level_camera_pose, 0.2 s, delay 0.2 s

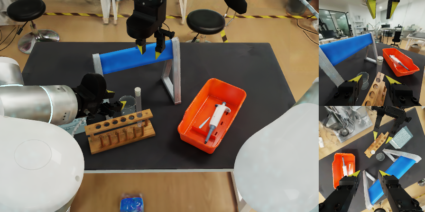R -18 520 625, -1 100 0, -88 -1 48, 44. L -122 642 545, 56 57 60, 73 0 -69, 47. Camera 856, 1 78 63, 100 -2 0
R495630406499600500412499548044 L470661386556557560573500431047

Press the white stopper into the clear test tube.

done
